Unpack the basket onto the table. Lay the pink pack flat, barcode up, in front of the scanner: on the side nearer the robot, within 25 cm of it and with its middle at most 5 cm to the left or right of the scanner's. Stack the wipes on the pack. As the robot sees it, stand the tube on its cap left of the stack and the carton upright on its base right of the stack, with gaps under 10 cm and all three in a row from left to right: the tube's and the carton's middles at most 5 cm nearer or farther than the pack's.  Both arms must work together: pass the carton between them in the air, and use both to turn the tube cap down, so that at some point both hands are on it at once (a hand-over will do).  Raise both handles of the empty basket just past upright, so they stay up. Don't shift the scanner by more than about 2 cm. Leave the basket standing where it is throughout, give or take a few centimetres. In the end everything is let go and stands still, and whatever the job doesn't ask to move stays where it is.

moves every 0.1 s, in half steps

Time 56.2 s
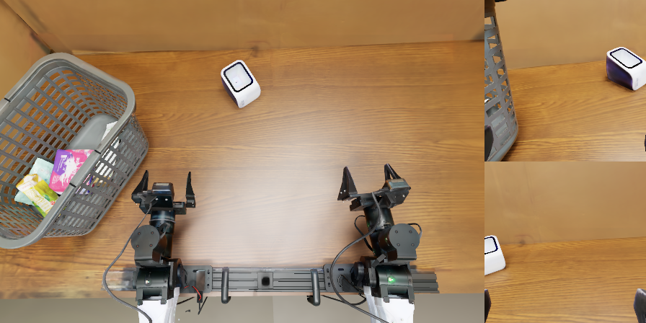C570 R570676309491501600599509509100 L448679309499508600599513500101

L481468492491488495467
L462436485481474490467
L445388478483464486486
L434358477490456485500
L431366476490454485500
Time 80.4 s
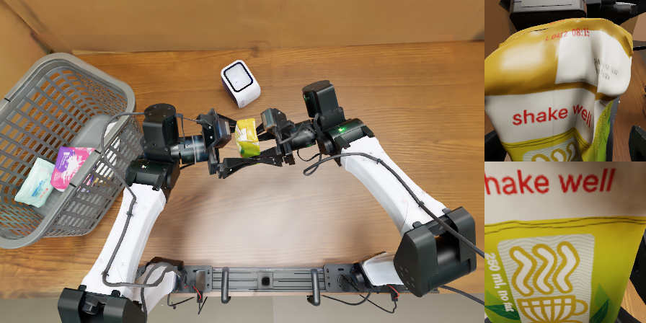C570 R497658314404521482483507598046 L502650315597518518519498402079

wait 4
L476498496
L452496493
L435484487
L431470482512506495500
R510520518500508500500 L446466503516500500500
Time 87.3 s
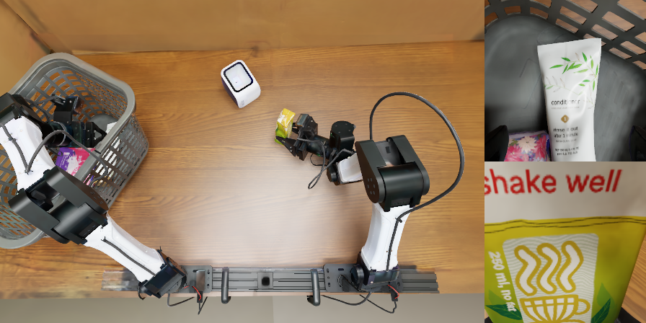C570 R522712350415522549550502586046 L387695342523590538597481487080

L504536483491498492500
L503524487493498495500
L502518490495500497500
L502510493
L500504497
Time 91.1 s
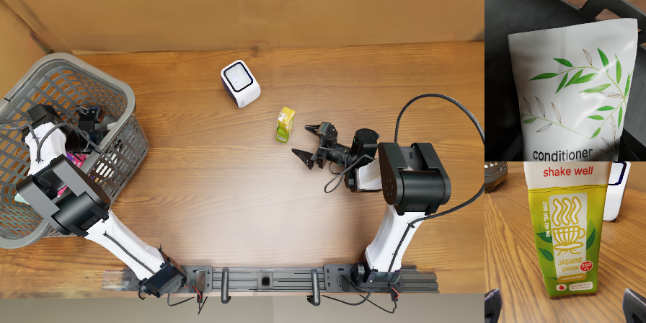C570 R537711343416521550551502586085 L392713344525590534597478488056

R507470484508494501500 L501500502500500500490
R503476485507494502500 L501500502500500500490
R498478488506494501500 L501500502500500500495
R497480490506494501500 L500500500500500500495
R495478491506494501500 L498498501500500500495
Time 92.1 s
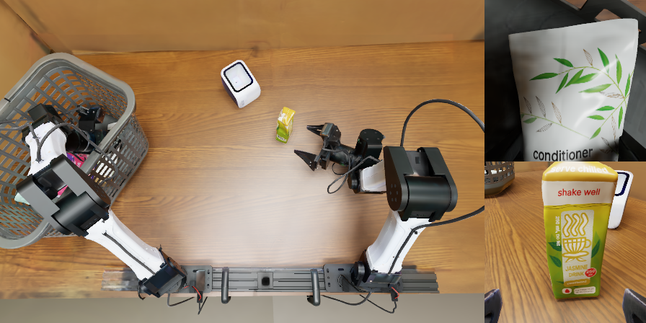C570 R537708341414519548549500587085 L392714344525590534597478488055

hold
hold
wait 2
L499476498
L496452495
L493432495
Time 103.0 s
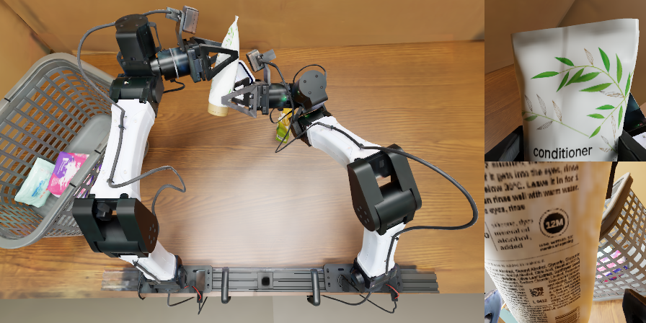C570 R483647342401487493486573566085 L492630359594511532533445424054

R487478500508504504500
R493482501508504504495
R498484501507504502495
R501486502507504502492
R501486502507504502492
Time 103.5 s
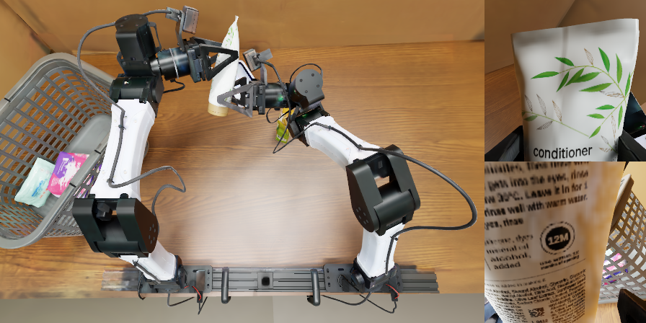C570 R482646342401487493486573567076 L492630359594511532533445424054

R503484500507502502492
R502484499507502502492
R502486499507502502492
R502488499504502502492
R503488497504500502492
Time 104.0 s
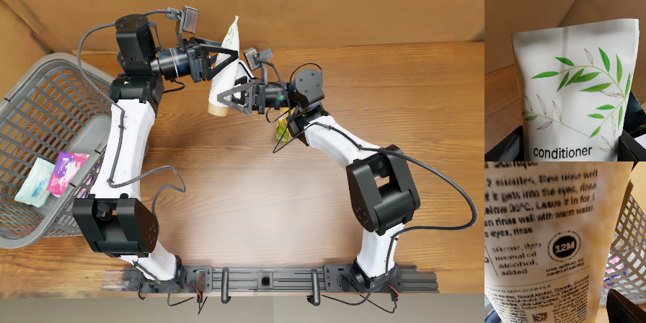C570 R482646343401487494486572569061 L492630359594511532533445424054

R502490496501500502492
R502490496501500502492
R502490496501500502492
R502492496501500502492
R502496499501500502492
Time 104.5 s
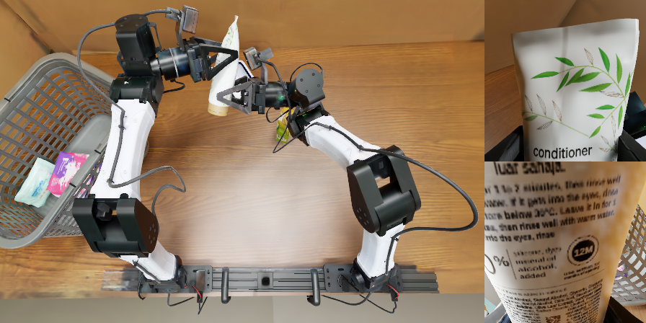C570 R482645342401487494486571569047 L492630360594512533534445424054

R502498499500500500492
R502498499500500500492
R502498499500500500492
R502498499500500500495
R502498499500500500495
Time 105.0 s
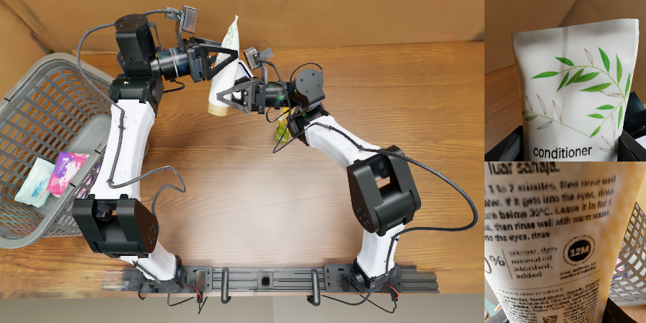C570 R482645342401487494486571569043 L492630359594512533533445424054

R502498499500500500506
hold
hold
hold
L500500500500500500527
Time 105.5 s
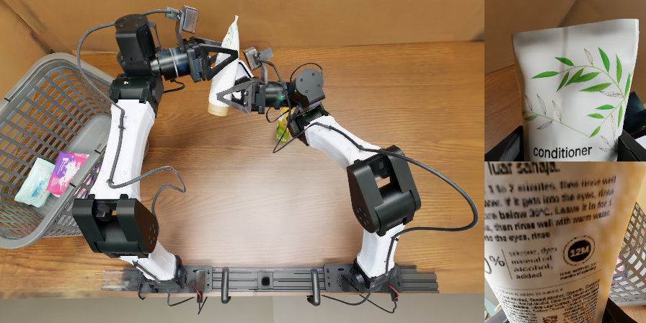C570 R482645342401487494486571569043 L492630359594511533533445424060

L500500500500500500527
L500500500500500500514
R500508503
R498510504
R498510504
R500510503
R500510503
R500510503 L476498493
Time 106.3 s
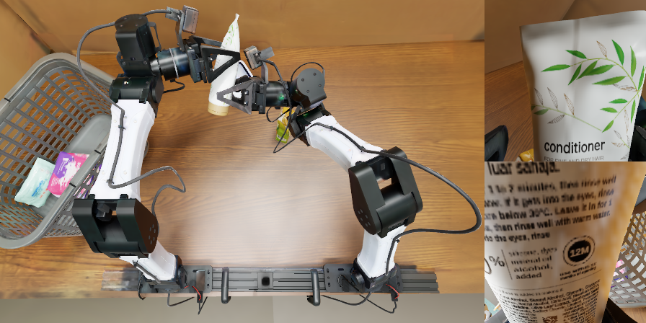C570 R482643342401486494486570570043 L492630359594511532533444424080

R500510503 L453496487
R500510503 L437492477
R500508503 L426482473
R486536509506508495500 L444488479512492511509
R475564513514518491500 L467494486517486520509
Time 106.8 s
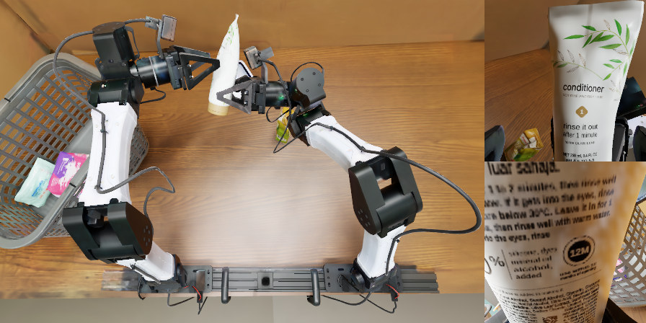C570 R481645343401487496488570570043 L481632356593515534536440429087

R469570513519520492500 L485490494522486523505
R462578511527524488500 L481492502524480529500
R460584515530526486500 L475502508521476535500
R467580517525524487500 L476502509518478532500
R467582520528526484500 L470502511519476536500
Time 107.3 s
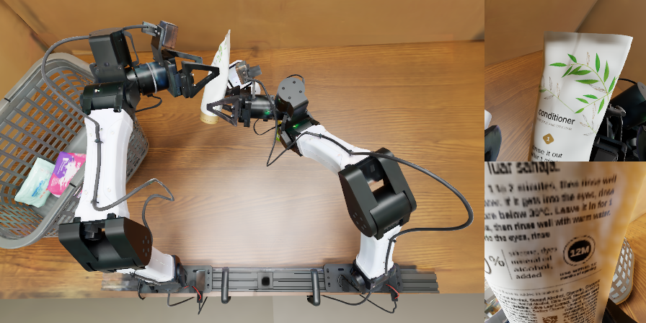C570 R475657344400494507502561579043 L478635354585527544552451430090

R463592521527528480500 L466502510519476539500
R469582515523524481500 L469498510517480533500
R466586515525526480500 L461496509516478536500
R466590518528528477500 L452498508515478540500
R473578514520524481500 L460494507514482533500
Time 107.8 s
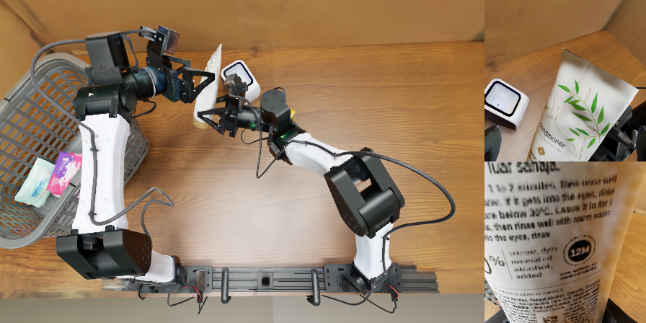C570 R468669346402502522520546586043 L473638354573542554568466435090

R470588514519524476500 L445492509518480537500
R470592517521528472500 L430496506514478543500
R463600518526532468500 L409496503512476549500
R459602516529532466500 L399492503515478553500
R476578515521524472500 L421488505514484543500
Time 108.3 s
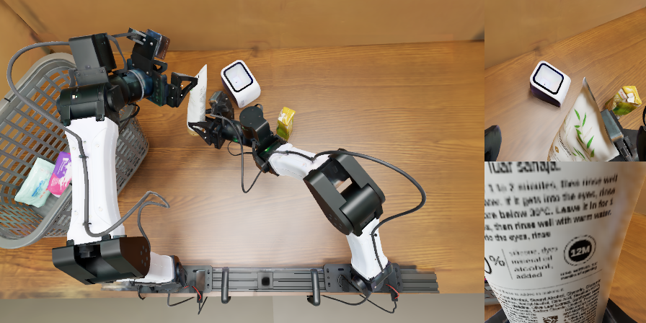C570 R461684347408513538540530587043 L461640354554556563581487442090

R481566518521524475500 L420486501512488539500
R481556521522524477500 L414488493507490540500
R476554518521522478500 L411488496508490538500
R469552513521520478500 L409494497506492539500
R472542516520520481500 L407500494502494537500
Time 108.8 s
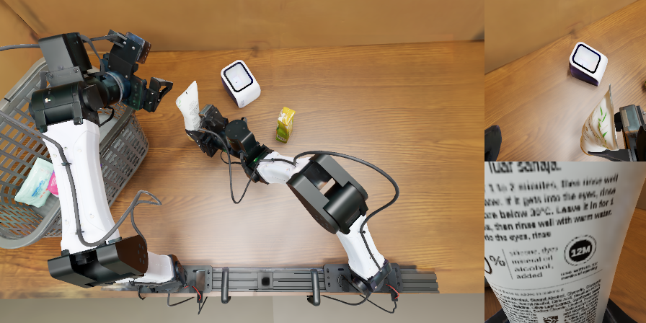C570 R457696349417520551554514583043 L446639351538564567585506447090

R473540517520520481500 L398504493501494538500
R481530515516514484500 L424508503500496528500
R486530511512510490500 L426514501496498527500
R488532510509508492500 L419518497493500526500
R488540507508506494500 L403516492494498531500
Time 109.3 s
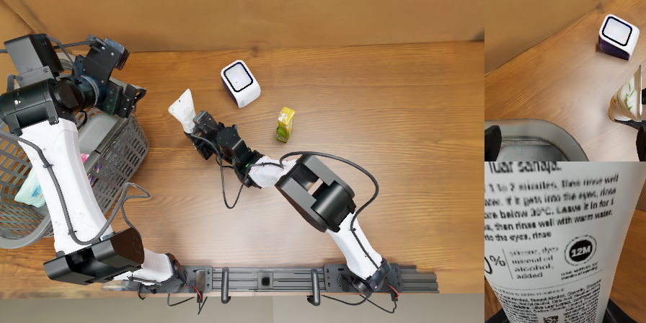C570 R455703350423523560562504578043 L431639348525570567584520449090

R486532501506502495500 L425514497498500525500
R487518500506500498500 L427516496496502524500
R486502501 L420522491492502525500
R486498501 L406526487490502526500
R486500499 L404534484488504526500
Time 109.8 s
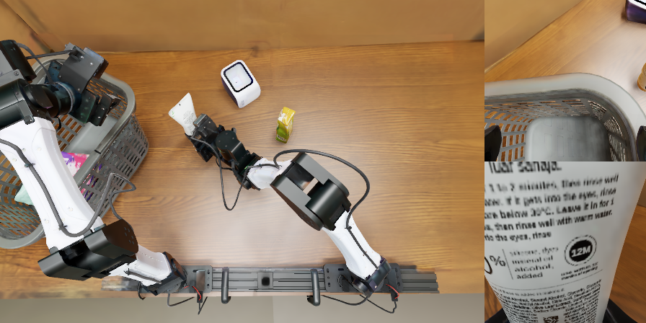C570 R455706351424523561563502578043 L416641345514575565580530448090

R486500499 L407538481488506526500
R486502499 L408540480488508526500
R489502499 L414546478485510526500
R493502498 L416552473484510524500
L417556472481512524500
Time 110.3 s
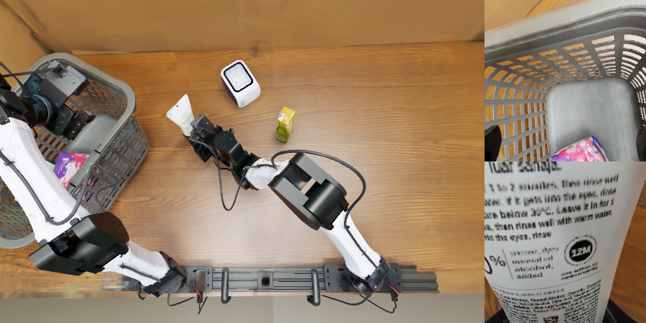C570 R453707350424523561562501578043 L400648339505581559573537443090

L439546480486510517500
L442554477483510517500
L442560470481510515500
L433576462477512516500
L446570472479508512500
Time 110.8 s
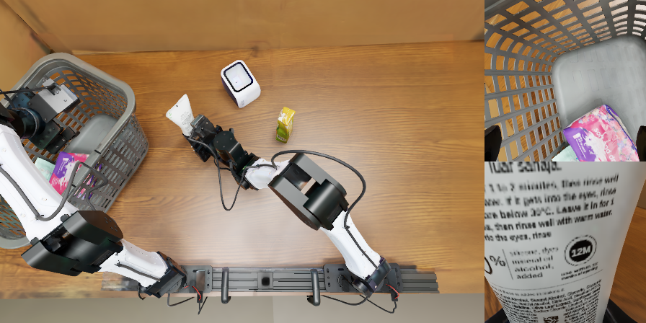C570 R453706351424522561562500578043 L389655334499585552565540435090

L450576471476510512500
L452580464476512512500
L443590453473512514500
L454576463478510511500
L461574459476510512500
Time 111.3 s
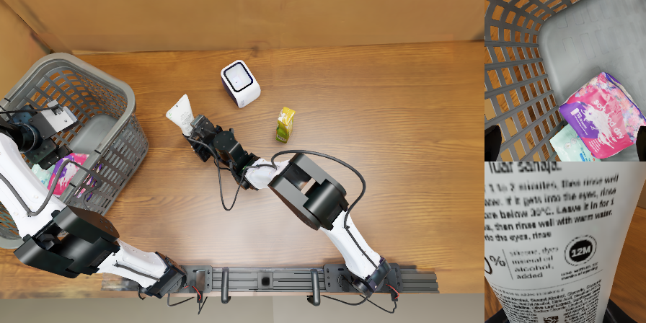C570 R453706350424522561562500578043 L381665328494590543557538427090

L462580454475512513500
L462590441470512514500
L469564450476510512500
L475554451477510513500
L479548453481510515500
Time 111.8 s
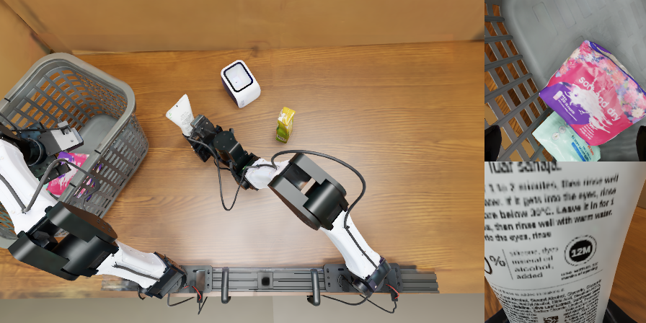C570 R453706350424522561562500578043 L376679320490594531548532418090

L482550447480510514500
L483538452482508512500
L487528459486506511500
L491524464488504510500
L492522465488504507500
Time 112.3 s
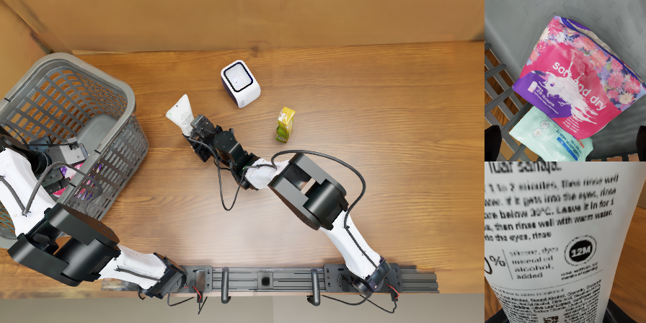C570 R453706350424522561562500578043 L374686314486596524541528413090

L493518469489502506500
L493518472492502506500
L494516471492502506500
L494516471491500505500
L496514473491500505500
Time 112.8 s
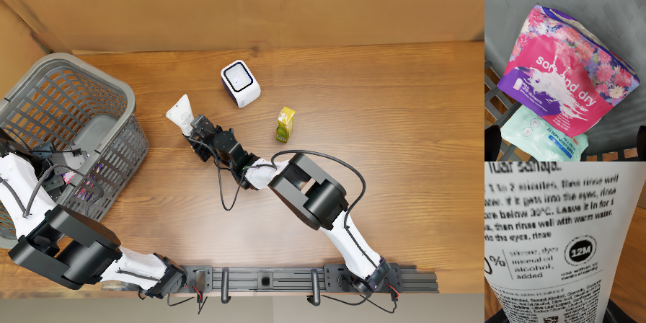C570 R453706350424522561562500578043 L374688311483596521538526411090

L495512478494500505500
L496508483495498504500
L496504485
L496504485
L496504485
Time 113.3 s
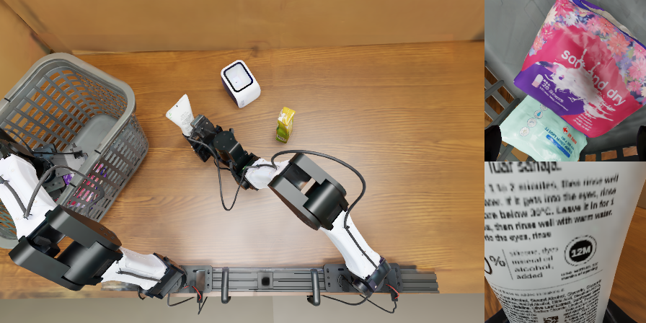C570 R453706350424522561562500578043 L374689310482596521537526411090

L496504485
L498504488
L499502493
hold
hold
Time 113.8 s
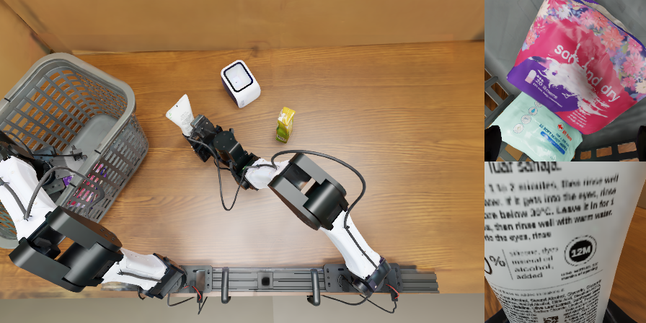C570 R453706350424522561562500578043 L373689309481596519538525411090

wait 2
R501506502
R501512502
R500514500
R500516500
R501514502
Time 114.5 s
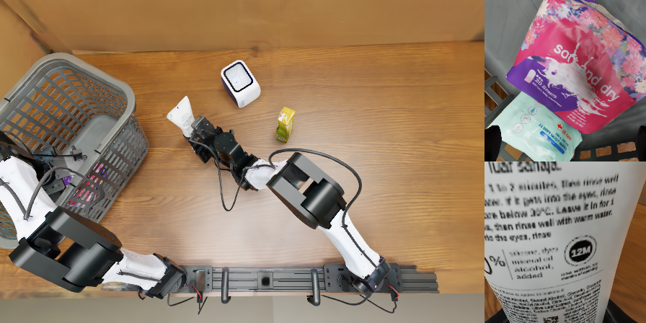C570 R453709350424522561562500578043 L373689309481596519538525411090

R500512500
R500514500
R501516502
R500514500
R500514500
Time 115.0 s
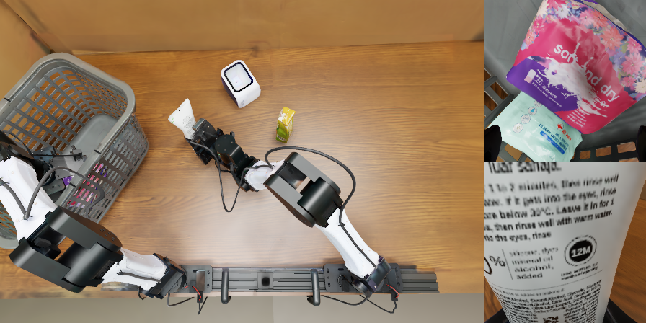C570 R453712350424522561562500578043 L373689309481596519538525411090

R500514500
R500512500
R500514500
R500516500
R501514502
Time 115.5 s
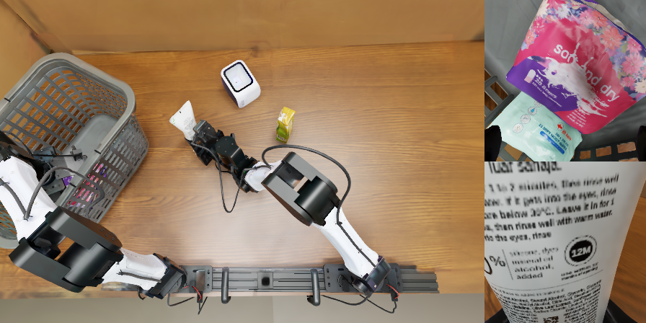C570 R453714350423521561562500578043 L373689309481596519538525411090

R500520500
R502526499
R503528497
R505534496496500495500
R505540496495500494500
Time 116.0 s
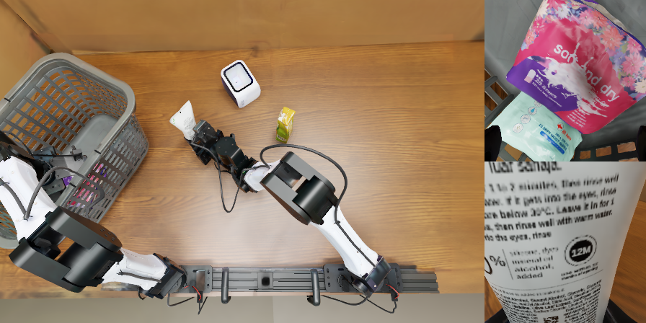C570 R453714351423519561562500578043 L373689309481596519538525411090

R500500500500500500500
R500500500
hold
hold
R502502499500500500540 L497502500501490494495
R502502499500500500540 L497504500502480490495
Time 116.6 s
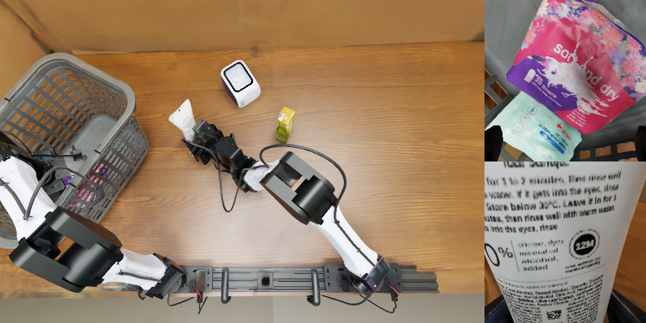C570 R452714351423518561562500578072 L373690308481596519540525412087

R502502499499500498522 L494506499504468483495
L491506505506460479500
R515500487 L488506510508454478500
R529496476 L486510514508450475500
R544492466 L487510513508448475500
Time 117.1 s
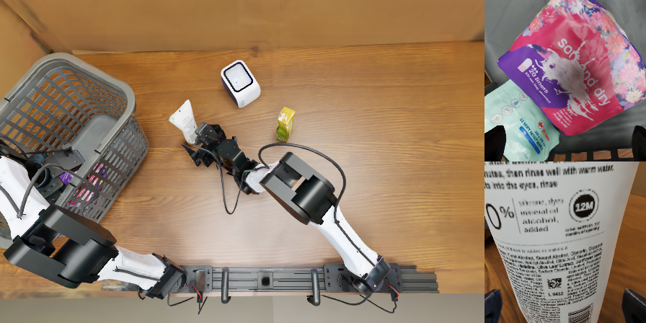C570 R455717349423521561562500578084 L372690307488598517562521424083

R549472462 L487510513510446474500
R553436461505500506500 L487510513508448475500
R557418459505500506500 L487508513508450475500
R550430466504500505500 L490508513506460479500
R556434474503506503500 L490508513506464482500
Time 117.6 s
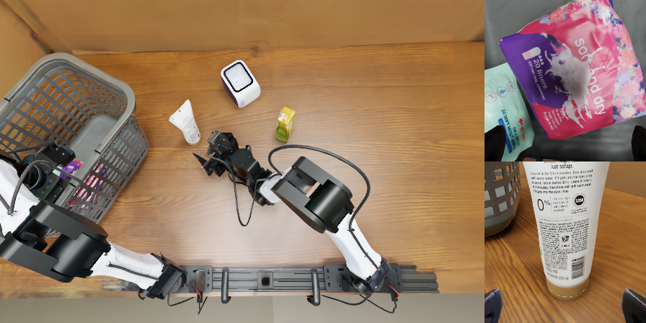C570 R465711340423521561562500578084 L371691307495598518583514446083

R568440475500512500500 L491508515506466482500
R579438476499518498500 L490508513505466481500
R564442486501518502500 L490508513504472483500
R568448488500520503500 L490508513506472485500
R578458482496524501500 L490506513504470483500
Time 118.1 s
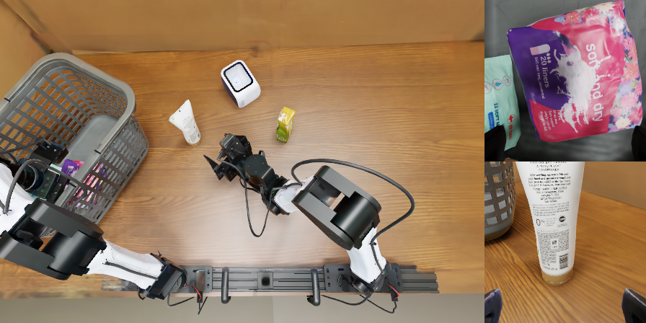C570 R476702335428522566568499574084 L370692307500598520592507462083

R589454479494526499500 L490506513505468481500
R571454488497522503500 L490508513503474485500
R572456487500522503500 L490510513504472483500
R582466479496524501500 L490508513504470483500
R593464475494526499500 L487508513506468482500
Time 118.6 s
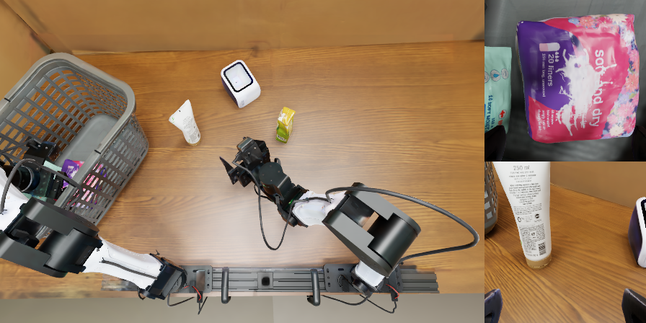C570 R489695330437525574576499565084 L369692307505597522597500478083

R574462486498522504500 L490508513503474485500
R575464484501522504500 L490508513504474483500
R583476478498524501500 L489510515503472482500
R596472472497526500500 L487510513505468481500
R577470483500522503500 L487510513503474485500
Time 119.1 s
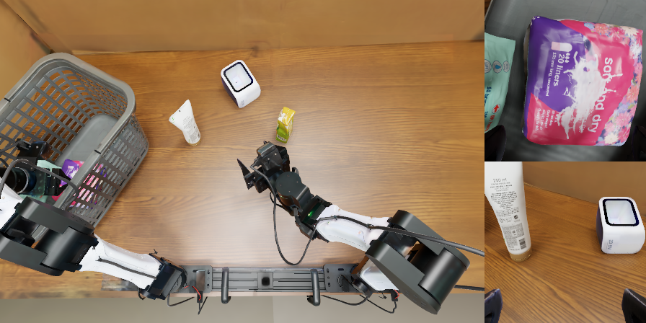C570 R501688325446525580583498556084 L368693307509597524600493493083

R577472483501522504500 L490510513504474483500
R587484480498524501500 L489510515503472482500
R600482474498528501500 L486510514503468479500
R581480485501524504500 L486510514503474485500
R582482487502526506500 L487510516503476485500
